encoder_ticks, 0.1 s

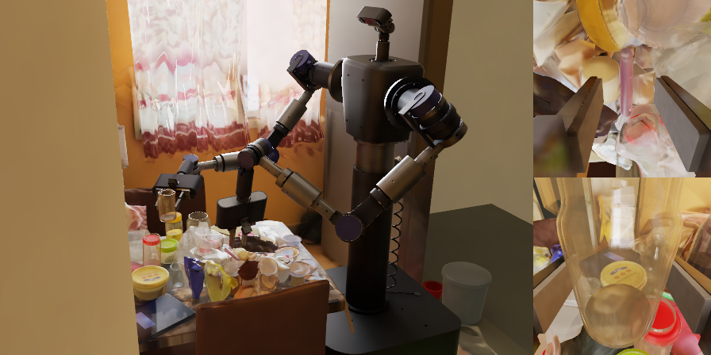R joints 134 -89 -79 -47 71 56 -81, 716 -20 214, 46 86 -21, 88 -47 0, 59. L joints 43 86 -62 -81 -36 108 -151, 532 176 144, 4 -24 -97, 98 17 -1, 34. Camera 978 1677 932, -32 -88 -34, -94 34 0
3569,1039,1145,1510,2854,2684,1122,59,2537,3026,1337,1123,1637,3272,330,34

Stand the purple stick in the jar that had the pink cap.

3568,1040,1147,1510,2856,2685,1122,51,2571,3035,1321,1131,1678,3253,359,28
